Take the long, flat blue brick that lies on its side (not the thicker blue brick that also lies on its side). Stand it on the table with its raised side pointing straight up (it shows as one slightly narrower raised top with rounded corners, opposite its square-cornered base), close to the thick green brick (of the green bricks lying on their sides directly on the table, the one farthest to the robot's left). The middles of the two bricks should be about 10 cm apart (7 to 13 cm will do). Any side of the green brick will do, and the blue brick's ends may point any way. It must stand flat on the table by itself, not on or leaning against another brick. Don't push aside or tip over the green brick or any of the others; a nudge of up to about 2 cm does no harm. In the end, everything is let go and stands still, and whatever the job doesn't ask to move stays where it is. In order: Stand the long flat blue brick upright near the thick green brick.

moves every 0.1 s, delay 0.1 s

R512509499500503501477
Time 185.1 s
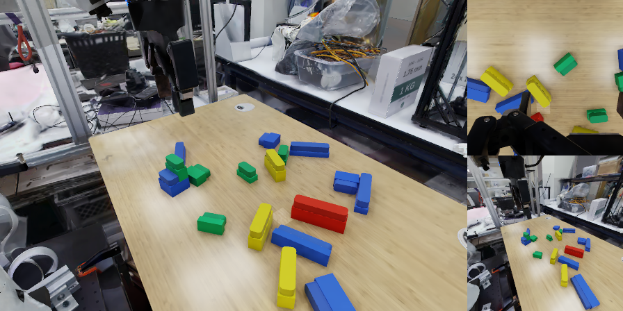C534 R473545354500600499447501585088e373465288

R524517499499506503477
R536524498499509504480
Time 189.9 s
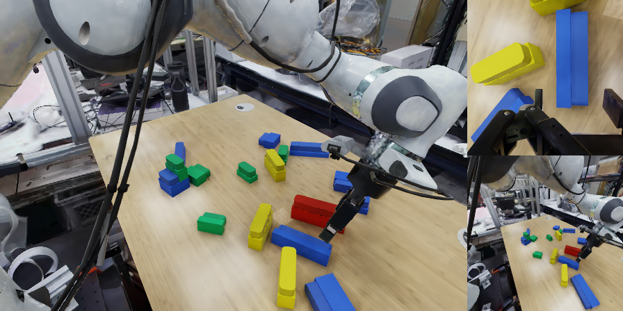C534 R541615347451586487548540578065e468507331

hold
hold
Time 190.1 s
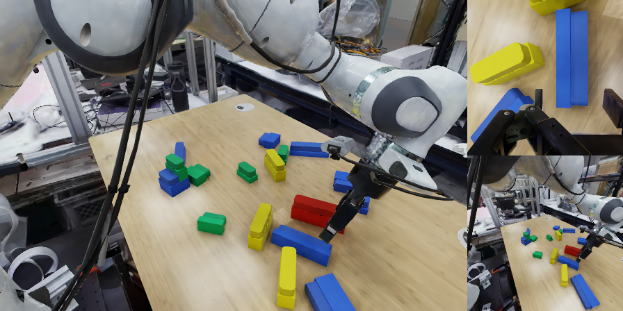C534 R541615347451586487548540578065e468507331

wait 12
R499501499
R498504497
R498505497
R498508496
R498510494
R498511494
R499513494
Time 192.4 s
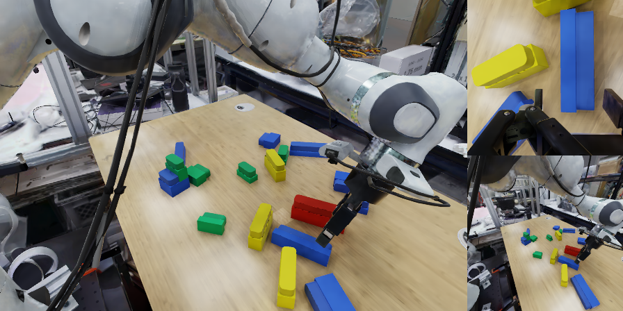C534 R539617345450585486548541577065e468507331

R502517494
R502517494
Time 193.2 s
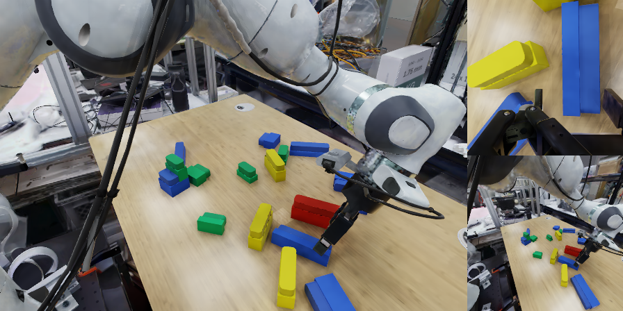C534 R538621344450585486549541577065e468508331

R504512496
R504511497
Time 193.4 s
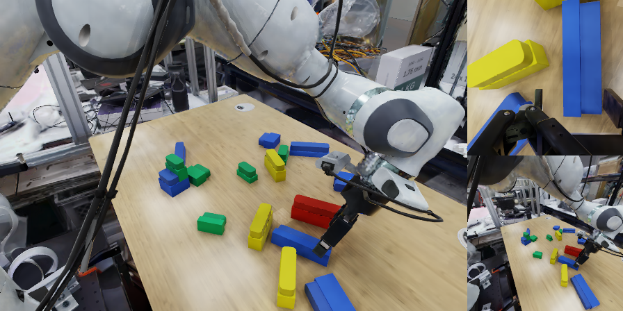C534 R538622343450585486549541577065e468508331

R504510497
R504510497
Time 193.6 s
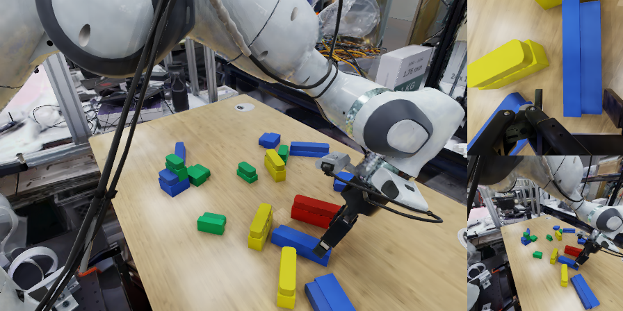C534 R538622343450586486549541577065e468508331

R503508497
R502506498
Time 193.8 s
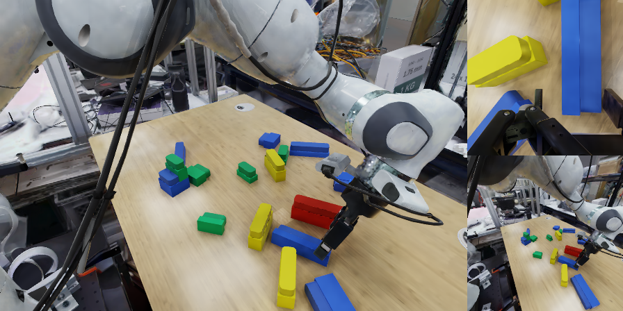C534 R538623343451586486548540578065e468508331

R501503500
hold
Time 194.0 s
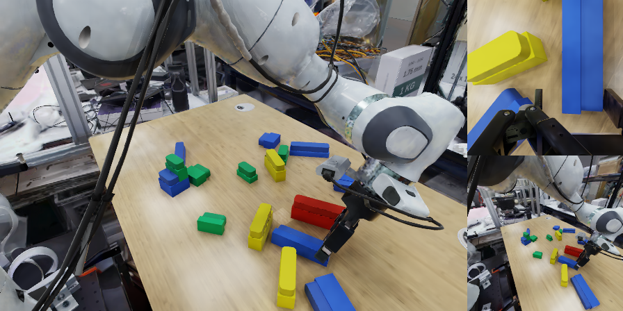C534 R539624342451586487548539578065e468508331

R500499502
R500499502
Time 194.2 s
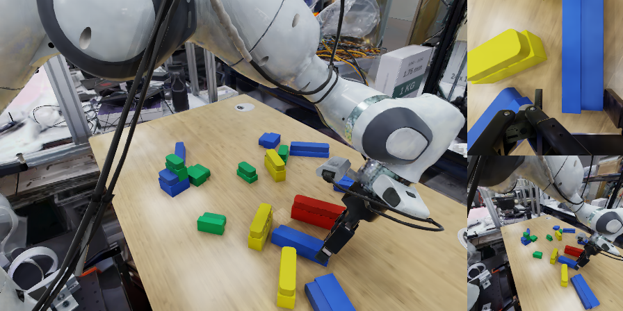C534 R539625342452586487548539579065e468508331

R500499502
R500499502
R500499502
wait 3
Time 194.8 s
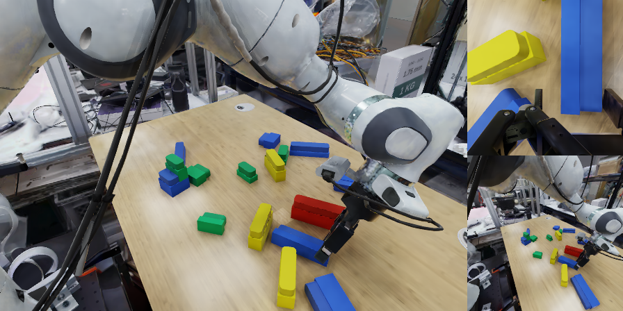C534 R539625343452586487548539579065e468508331

hold
R500499500500500500460
R500499500500500500460
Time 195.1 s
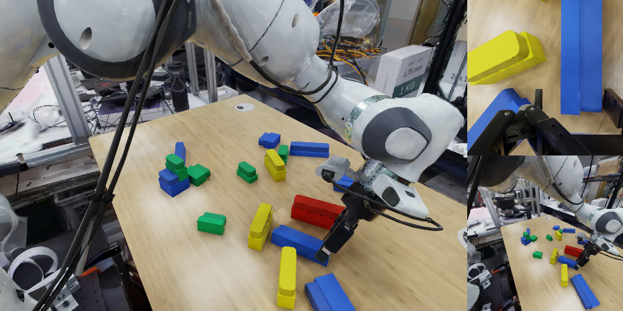C534 R539625343452586487548539579063e468508331

R500499500500500500460
R500499500500500500460
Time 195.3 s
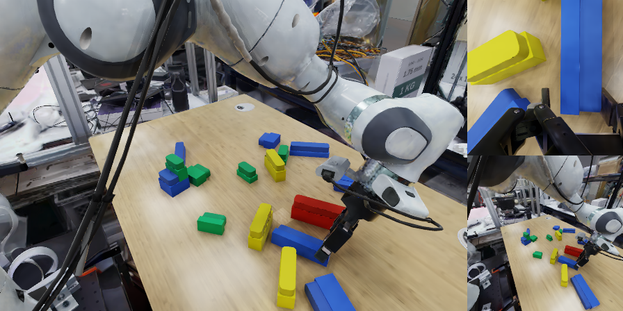C534 R539625343452586487548539579047e468508331

R500499500500500500460
R500499500500500500461
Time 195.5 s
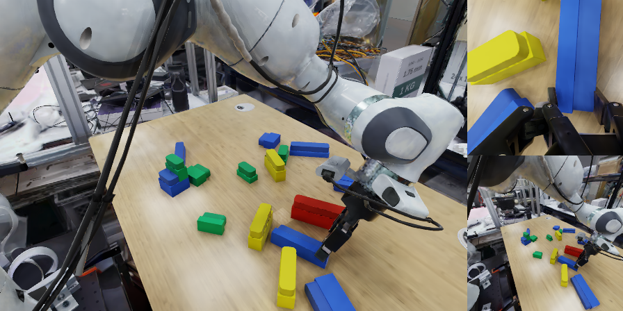C534 R539625343452587487548539579039e468508331

R500499500500500500461
R500499500500500500461
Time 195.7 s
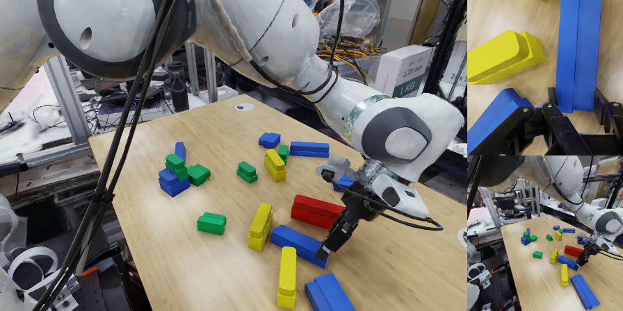C534 R539625343452587487548539579039e468508331

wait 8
R500493500
R500486500
R499463501
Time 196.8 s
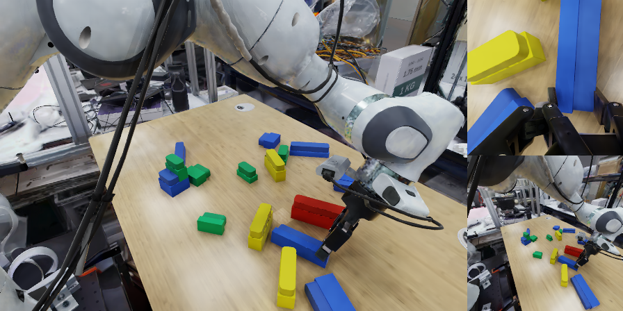C534 R539624343452587487548538579039e468508331

R496443502
R491438508506500499490
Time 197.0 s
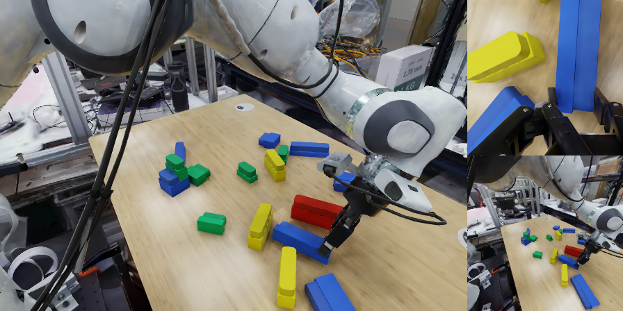C534 R540621343453587488548538579039e467506330

R487442513513499496490
R477457522519499494490
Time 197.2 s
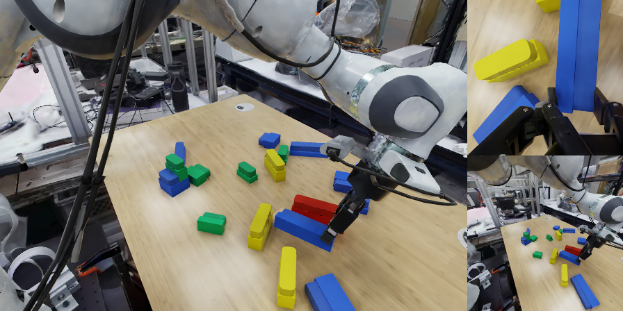C534 R541611345454588490549535580039e465501329

R469471529523498493490
R471486521518499494490
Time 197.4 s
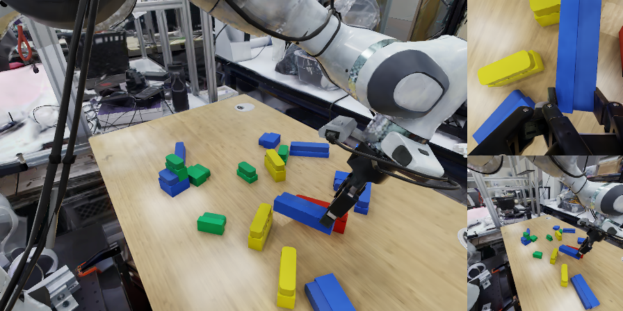C534 R540604349457590498549525583039e461495328

R468494524516498494490
R467499528515498494490
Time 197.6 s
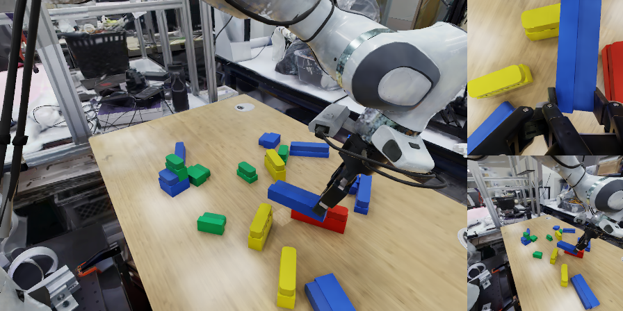C534 R537601354460591507550515586039e457489326

R466500533516498493490
R465501536515499493490
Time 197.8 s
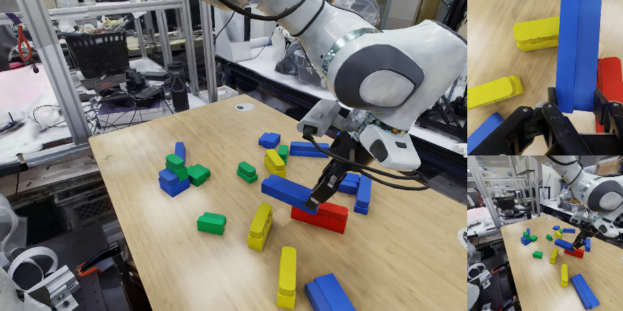C534 R534601359463592514549507587039e454485325

R465500536514499493490
R465501536514499493490
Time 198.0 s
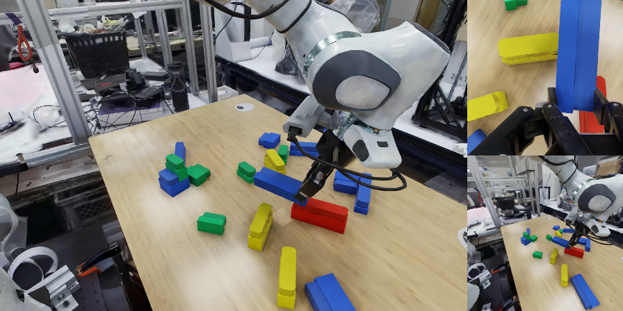C534 R530601365466592521549499587039e451482324

R473501524510499495490
R473502524509499495490
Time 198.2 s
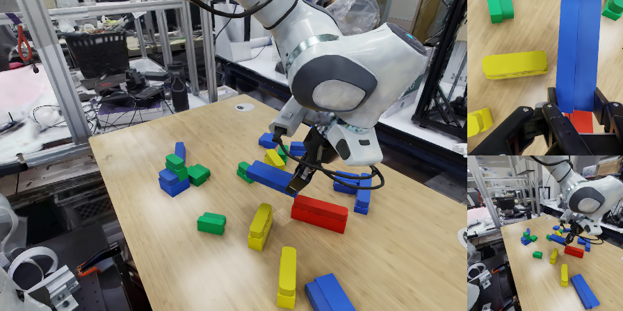C534 R526601372468591527548491587039e448479324

R474504526510499494490
R471505533511499493490
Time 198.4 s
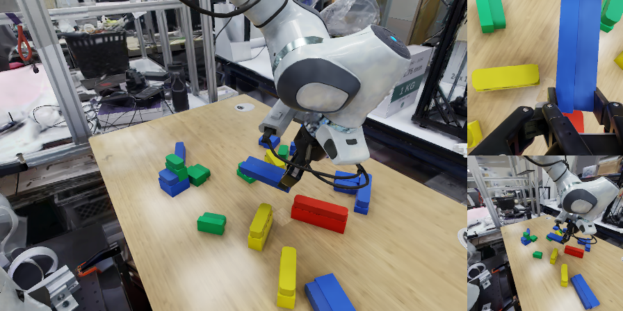C534 R523601376470590531548486587039e446477324

R476505524508499494490
R474505525507499494490
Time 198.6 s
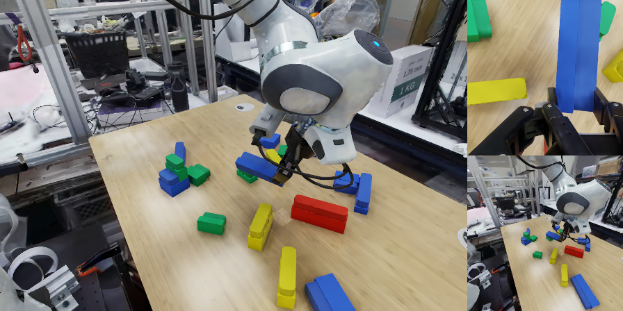C534 R520601382472589537547479586039e444476324

R474505527508500494490
R472506533510500493490
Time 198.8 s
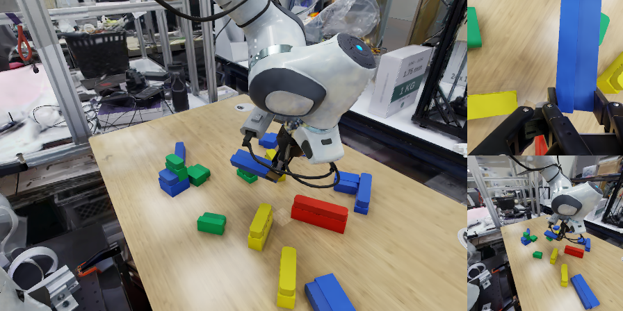C534 R517602386474588540546475585039e443475324

R477505524507500495490
R476507524507499494490
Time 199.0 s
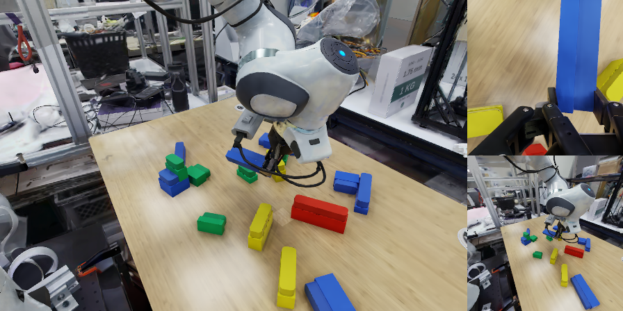C534 R514602392476586545545469584039e441474325

R476507526508499494490
R474508532509499493490
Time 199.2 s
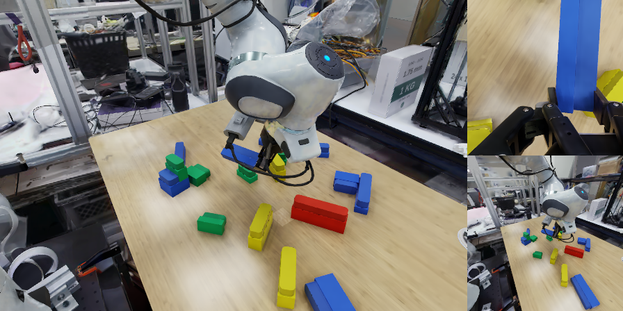C534 R511603396478585548544465582039e440474325

R478507523506500494490
R478508524507500493490
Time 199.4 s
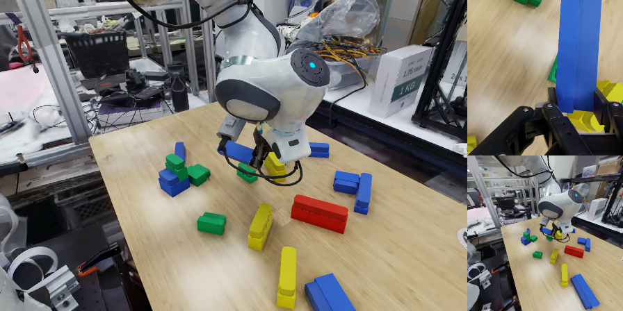C534 R507603402480583553543459580039e440474326

R478509526508500493490
R475510531510499492490
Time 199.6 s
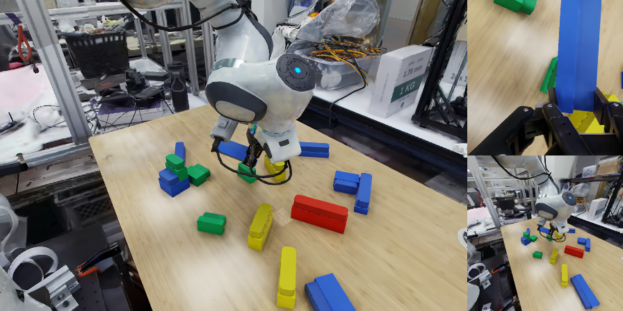C534 R505604407482581556542455579039e439474327

R480510522506499494490
R480513523507499493490
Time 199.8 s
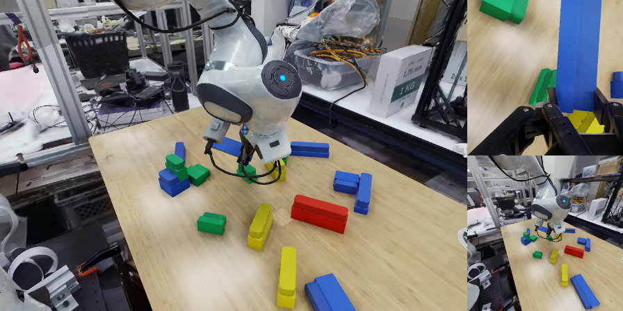C534 R501604412484578561540449576039e439474328

R481516526509500492490
R479519531511500491490
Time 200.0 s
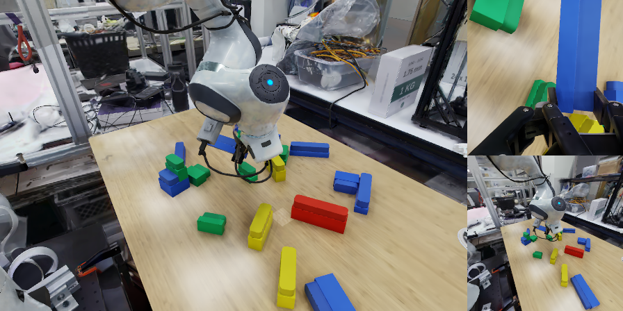C534 R498604416486575565539444573039e438474329

R483520522507500493490
R485522519507500493490
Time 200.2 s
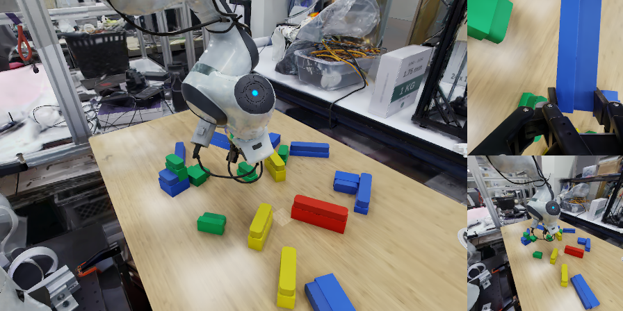C534 R495605422489571570536438569039e439475330

R489522517508500492490
R491521517509500492490
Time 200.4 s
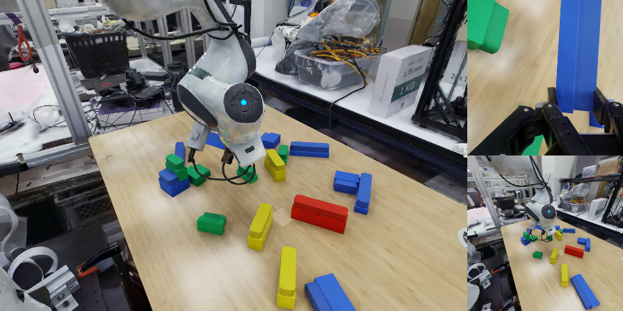C534 R492607425491568573535434566039e440476331

R493521515507500492490
R497518511505500494490
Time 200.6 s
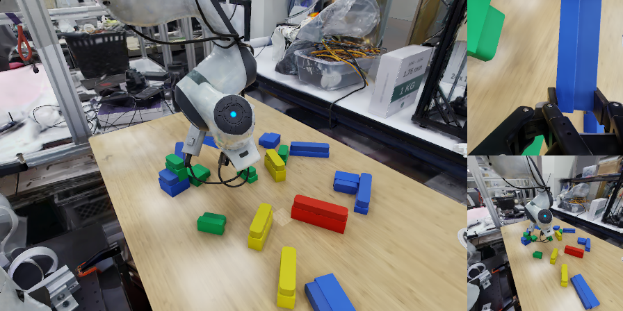C534 R490609427494564576532429563039e441477332

R500517509505500494490
R501516508506500495490
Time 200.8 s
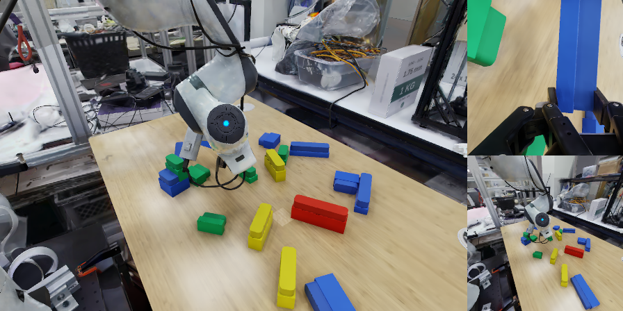C534 R489610429496562578530426561039e442478333

R501517507507500495490
R500517507507500495490
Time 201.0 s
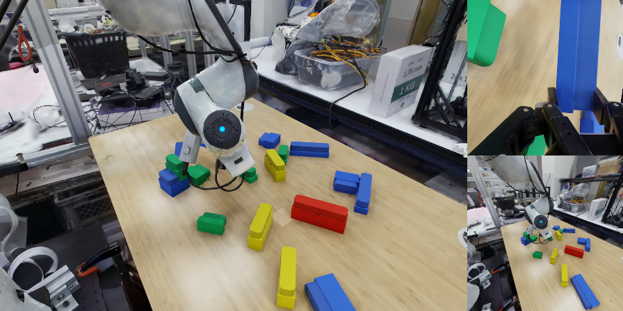C534 R489611430498560580528424559039e443479333

R501517506507500495490
R502517505507500495490
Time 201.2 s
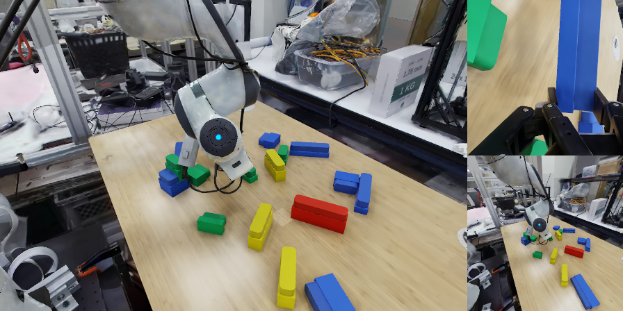C534 R488613431499558582526421556039e444480334

R503515504506500496490
R505513502504500497490
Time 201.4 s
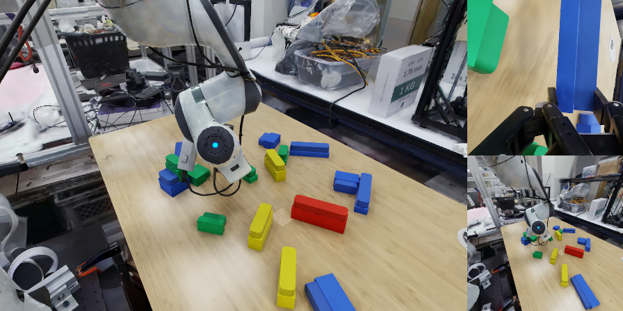C534 R487614432500555584524419553039e446481334

R505511501
R505509500
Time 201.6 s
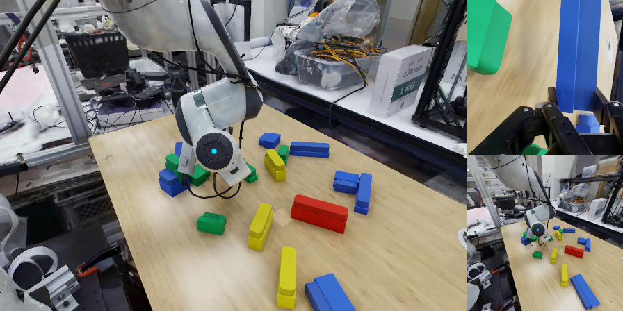C534 R487615432500553584523418552039e446482334

R504508500
R504508500
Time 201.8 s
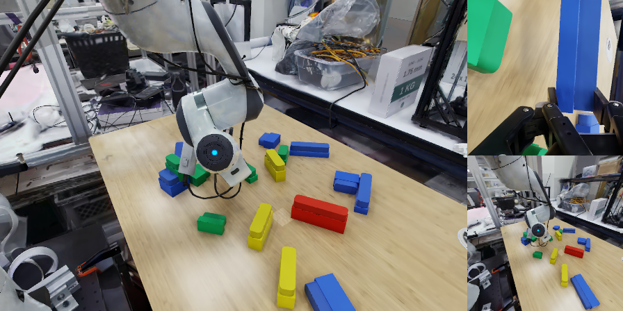C534 R488615432501553585523417552039e447482334

R504508499
R503508499
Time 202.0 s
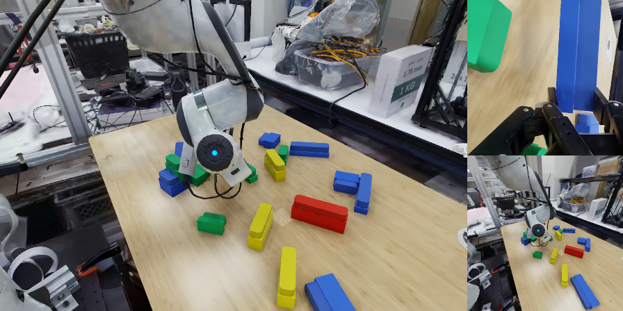C534 R488615432501553585523417551039e447483334

R502506500
R500504501
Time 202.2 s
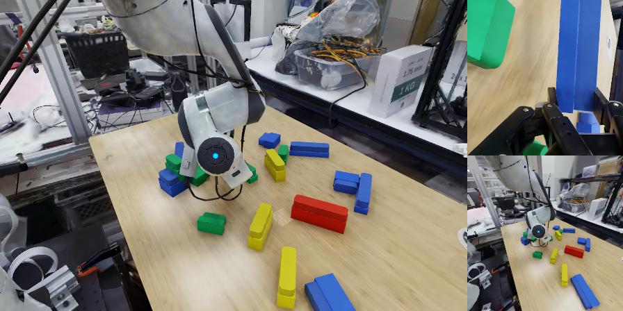C534 R488616432501553585523417551039e448483334

R499501502
hold
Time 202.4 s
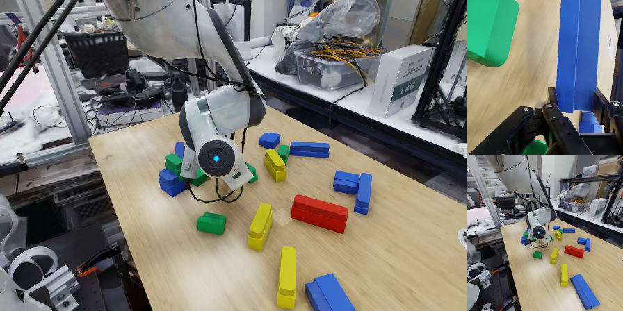C534 R489617432501552585523417551039e448484335

R499498501
R499498500
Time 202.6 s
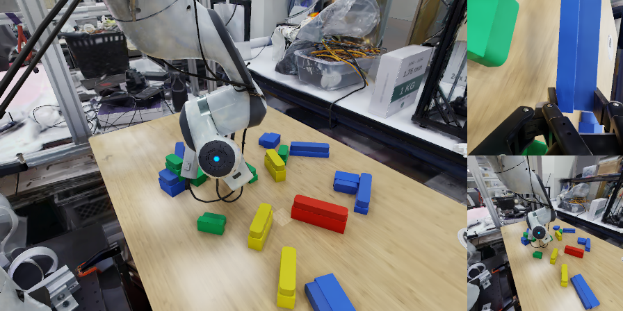C534 R489617432501552585523417551039e449484335

R499499500
hold
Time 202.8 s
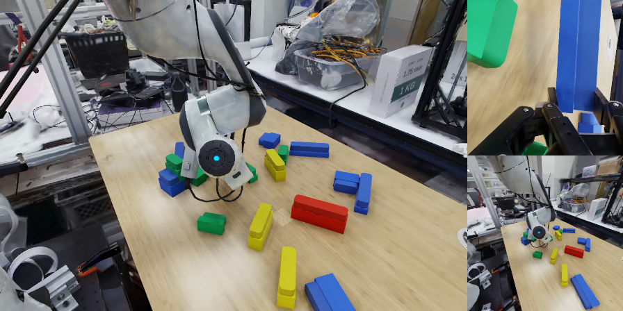C534 R489617433501552585522417551039e448484335

hold
hold
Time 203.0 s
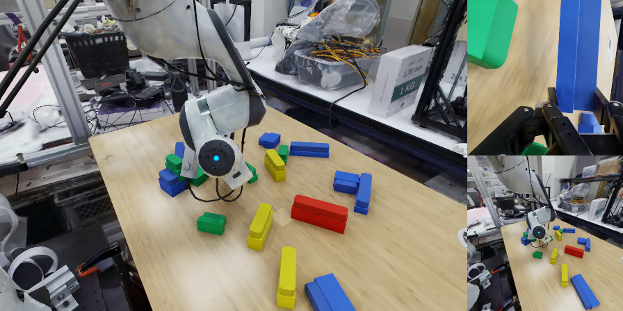C534 R489617433501552585522417551039e448484335

R500499498
R500499499
hold
R499498499
R499498499
R499498499
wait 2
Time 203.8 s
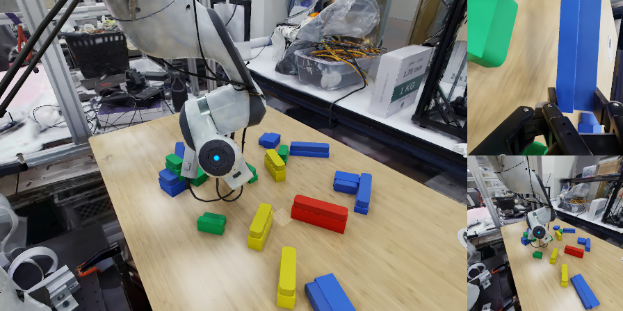C534 R489617433501552585522417551039e448484335

hold
R499500498
